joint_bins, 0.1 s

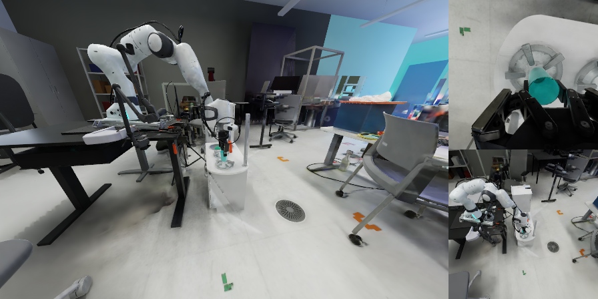R joints -13 68 -2 -89 1 158 -28, 618 -165 90, 1 -2 -100, -23 97 -2, 48. Camera 539 -938 453, 10 91 -39, 99 -10 0

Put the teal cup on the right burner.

128 128 128 128 128 128 128 22
